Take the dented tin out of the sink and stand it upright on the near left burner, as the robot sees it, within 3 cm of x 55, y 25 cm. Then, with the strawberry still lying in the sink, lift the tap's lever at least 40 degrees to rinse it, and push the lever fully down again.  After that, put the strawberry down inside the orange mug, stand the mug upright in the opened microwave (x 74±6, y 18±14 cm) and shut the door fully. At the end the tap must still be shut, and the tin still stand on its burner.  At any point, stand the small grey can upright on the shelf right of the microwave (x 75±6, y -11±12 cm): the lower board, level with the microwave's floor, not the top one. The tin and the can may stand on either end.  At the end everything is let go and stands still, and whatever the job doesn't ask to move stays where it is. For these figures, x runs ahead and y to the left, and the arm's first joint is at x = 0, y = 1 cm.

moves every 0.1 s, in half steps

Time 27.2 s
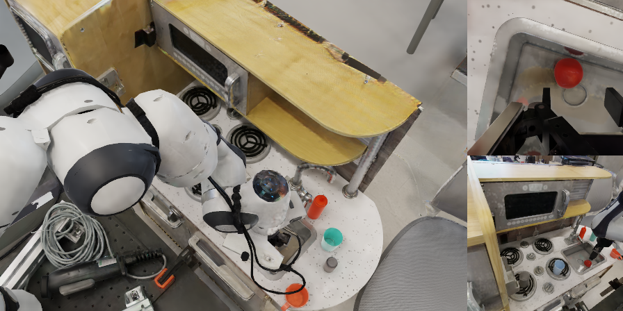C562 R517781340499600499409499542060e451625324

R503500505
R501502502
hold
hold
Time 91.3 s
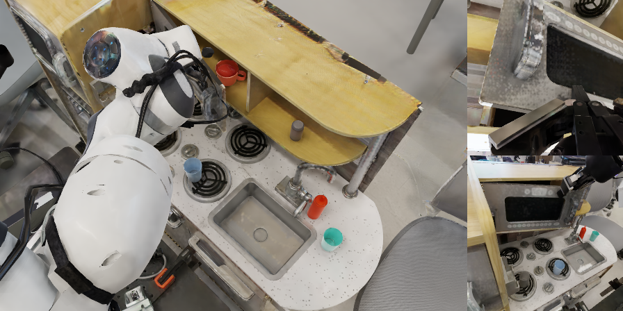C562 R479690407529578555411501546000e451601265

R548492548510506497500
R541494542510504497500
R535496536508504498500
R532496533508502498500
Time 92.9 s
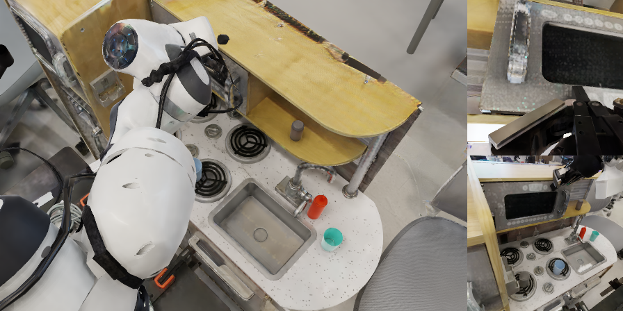C562 R487689414533575558414500550000e456607269

R504498505
R506496504
R505494502
R505494502
R505494502
R505494502
R505494502
R505494502
R505494502
R498494492
R489494483
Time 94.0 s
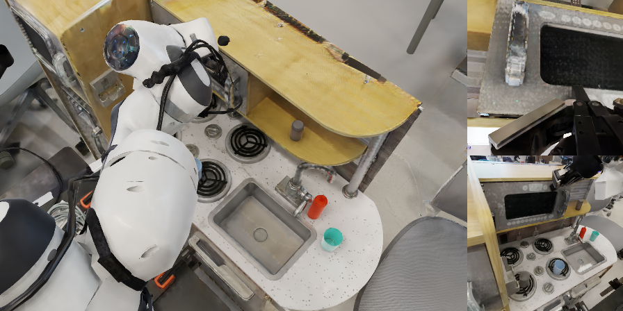C562 R487690415533575558414499550000e457608269

R470492457
R449488432
R434478410
R429472395
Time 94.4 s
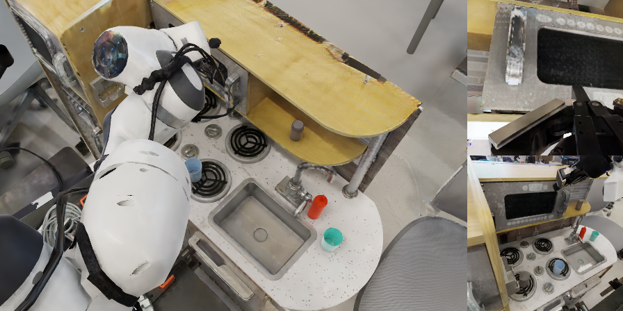C562 R484688412533573559413498550000e455607265

R440476405
R449484418493500499500
R459498442494500501500
R464504462494500501500e462462485
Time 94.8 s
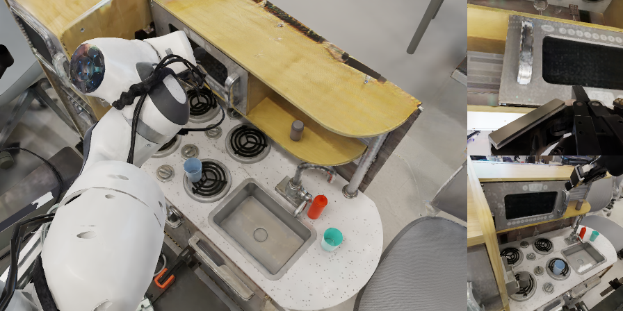C562 R479683402534573559414500550000e449603255

R470506475495500503500
R474506479
R478504477
R479504479
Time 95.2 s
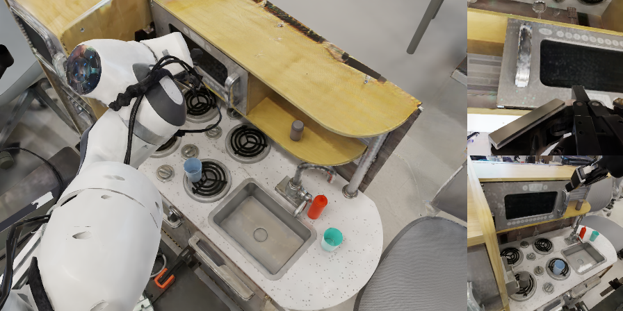C562 R477684401534573559413500550000e448602255

R481504480
R488502484
R496500491
hold
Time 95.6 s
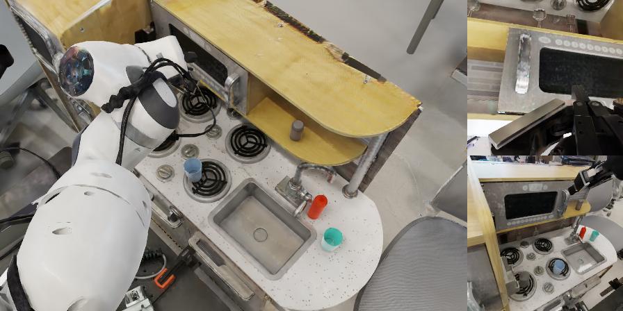C562 R475684398534575557414500551000e446599255

hold
R500498504
R500498504
R500498504
R500498504
R502498504
R502498504
R502498504
R502498504
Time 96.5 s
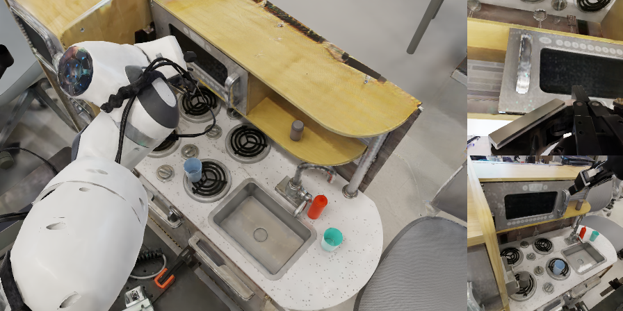C562 R475684398534575557414501551000e445598255

R502498504503498501540
R502498504503498501540
R502498504500498500540
R501500502500498500540
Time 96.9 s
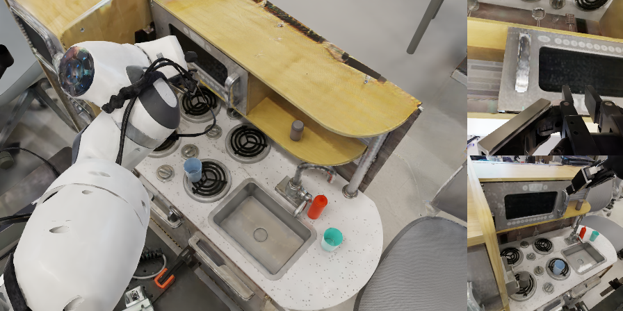C562 R475684399533574558414499551025e445599255

R501502502499498498540
R500502500499498498540
R500502500499498498540
R500502500499498498540
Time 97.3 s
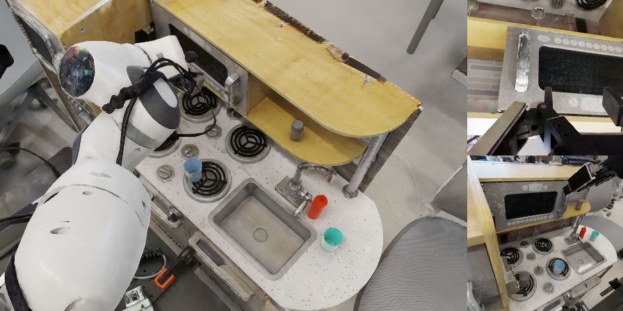C562 R475684399533574558414499551061e446599255

R500502500499498498532
R500502500499498498523
R500502500500500500514
R500502500500500500505
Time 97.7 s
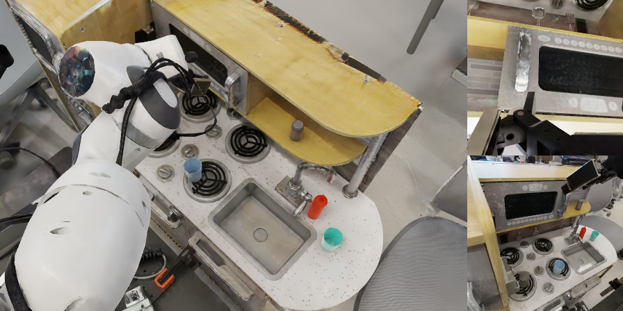C562 R475684399533574558413500550088e446599254

hold
hold
hold
hold
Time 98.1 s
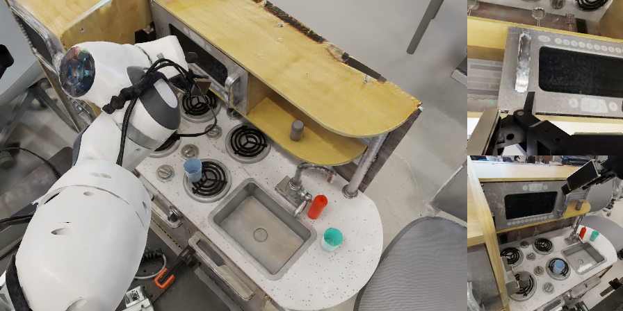C562 R475684399533574558413500550088e446599254

hold
hold
hold
hold
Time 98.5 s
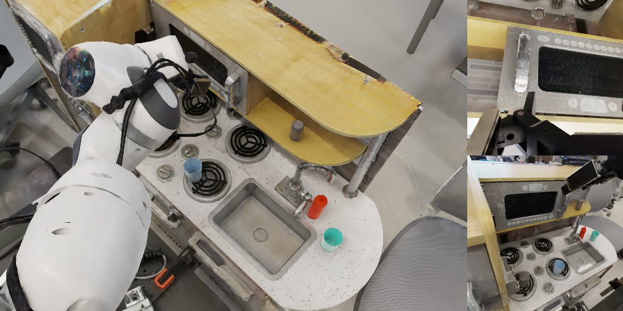C562 R475684399533574558413500550088e446599254

hold
hold
hold
hold
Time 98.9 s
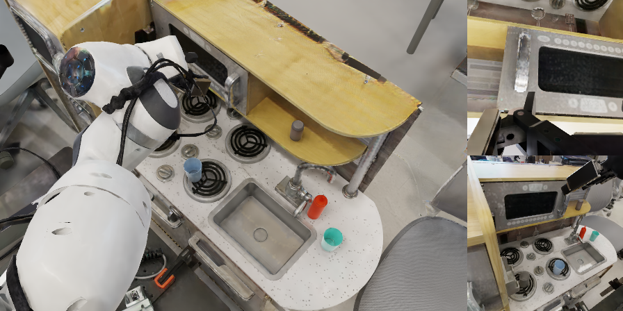C562 R475684399533574558413500550088e446599254

done
